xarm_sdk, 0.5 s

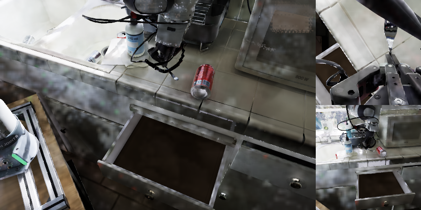R 531 -94 87, 1 26 -97, 100 0 2, 4. Camera 189 -609 585, 35 56 -75, 85 -53 0
arm.set_servo_cartesian([531.3, -94.4, 86.6, 179.1, -15.0, 90.4])
arm.set_gripper_position(38)

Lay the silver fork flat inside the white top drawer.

arm.set_servo_cartesian([520.9, -95.5, 102.0, 179.8, -15.0, 89.4])
arm.set_gripper_position(1)
